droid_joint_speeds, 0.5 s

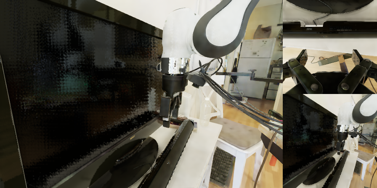R joints 6 16 -6 -134 1 151 17, 517 -4 222, 0 0 -100, -29 -96 0, 89. Camera 520 456 434, 21 -95 -25, -97 -22 2

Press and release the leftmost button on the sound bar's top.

[0.00, 0.00, 0.00, 0.00, 0.00, 0.00, 0.00, 0.00]
